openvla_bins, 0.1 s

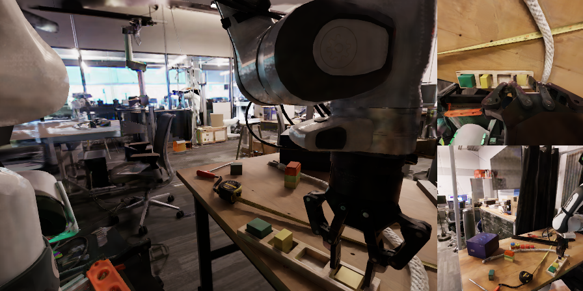R 181 165 297, 3 98 21, 67 14 -73, 33. Camera 258, -3 -98 -21

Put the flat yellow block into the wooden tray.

128 128 128 128 128 128 118
